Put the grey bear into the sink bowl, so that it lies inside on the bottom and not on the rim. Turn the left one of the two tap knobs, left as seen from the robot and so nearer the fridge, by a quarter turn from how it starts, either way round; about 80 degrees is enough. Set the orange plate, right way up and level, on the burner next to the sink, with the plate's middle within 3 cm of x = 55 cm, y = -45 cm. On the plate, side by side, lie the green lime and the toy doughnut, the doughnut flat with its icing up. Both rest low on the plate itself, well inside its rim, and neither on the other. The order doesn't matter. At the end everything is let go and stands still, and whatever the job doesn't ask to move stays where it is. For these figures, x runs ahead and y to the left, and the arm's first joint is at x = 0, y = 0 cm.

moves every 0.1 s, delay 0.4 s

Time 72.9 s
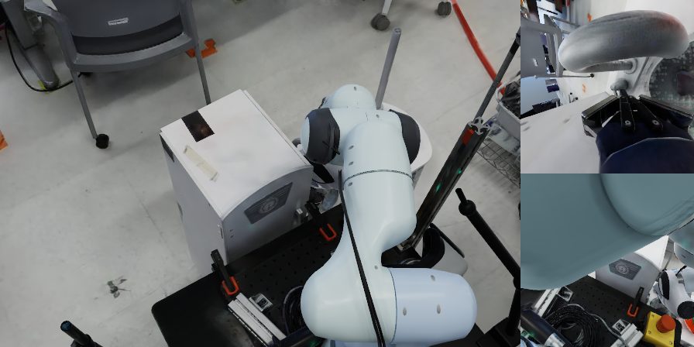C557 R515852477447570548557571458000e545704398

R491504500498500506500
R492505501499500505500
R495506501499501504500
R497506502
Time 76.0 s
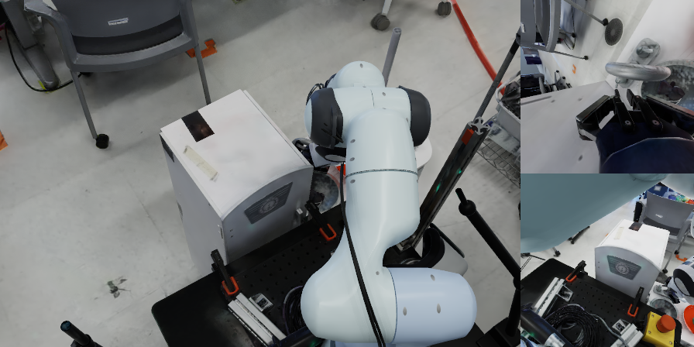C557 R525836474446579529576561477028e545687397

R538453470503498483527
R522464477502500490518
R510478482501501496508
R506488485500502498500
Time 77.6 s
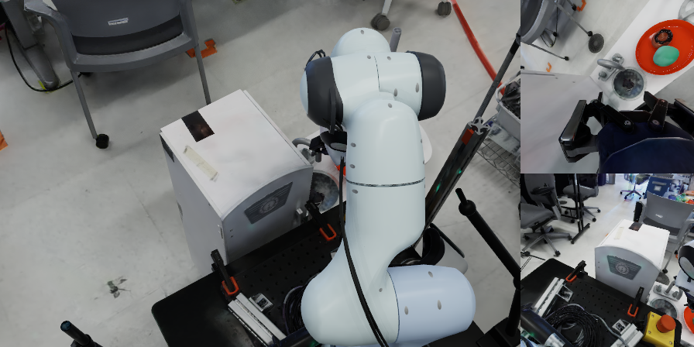C557 R544813461471590533592536485088e541659388

R500503501
R500502501
R500503501
R500502501
R500502501
R500502502
R500502502
R500501502
R500501502
R500500502
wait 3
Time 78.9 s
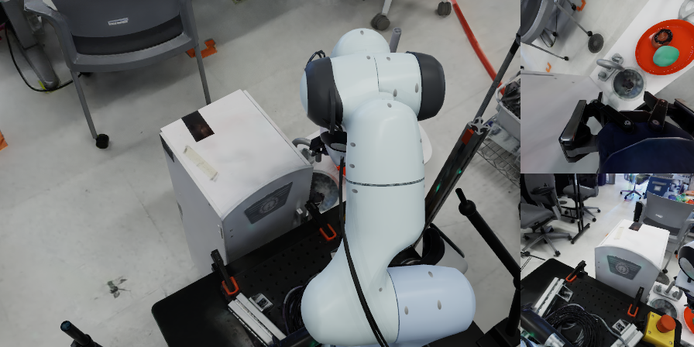C557 R545813462471590533592536485088e541659388

done
